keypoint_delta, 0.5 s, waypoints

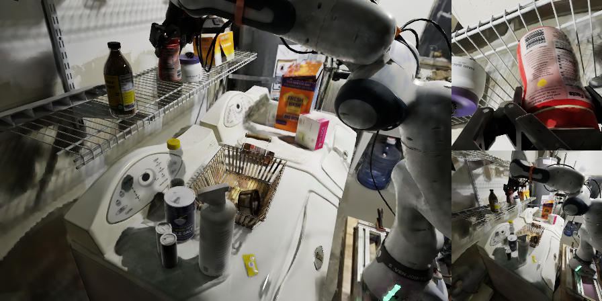R -165 185 845, -37 85 38, -73 -1 -68, 69. Camera 630, 3 53 85, 100 -6 0

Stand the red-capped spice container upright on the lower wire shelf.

R481542506477503469535505523
